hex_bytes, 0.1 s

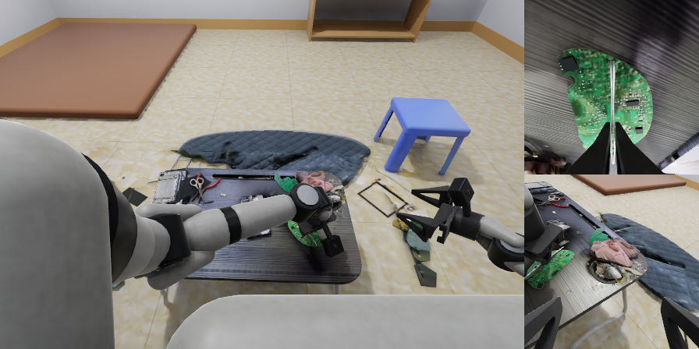R 350 491 381, -69 28 67, 66 -15 74, 79. L 122 630 408, -12 97 23, -90 -1 -43, 4. Base. Camera 656, 0 71 70, 100 0 0

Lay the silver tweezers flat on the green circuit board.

8008008008008008001B97ED801811800800800FFF800800800
